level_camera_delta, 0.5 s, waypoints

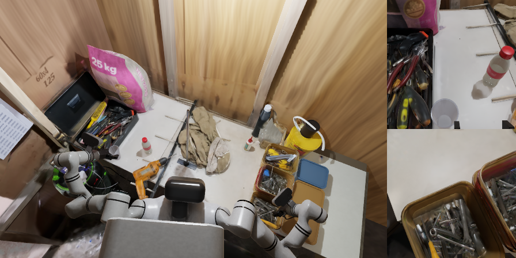R 461 1236 267, -6 97 25, 74 -13 66, 64. L -423 1170 538, 27 84 48, 88 -1 -48, 64. Camera 1373, 2 86 51, 100 -2 0

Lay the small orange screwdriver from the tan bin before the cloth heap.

R539499444463482493500
